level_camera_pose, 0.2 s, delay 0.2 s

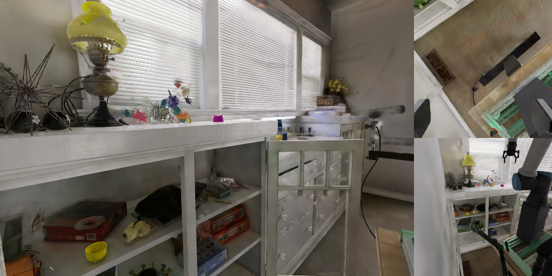R 226 -290 519, -3 100 1, 98 2 17, 85. Camera 421, 0 11 99, 100 2 0
R556428380497600501598502517085

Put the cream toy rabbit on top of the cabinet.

R554430383496600504598503519085
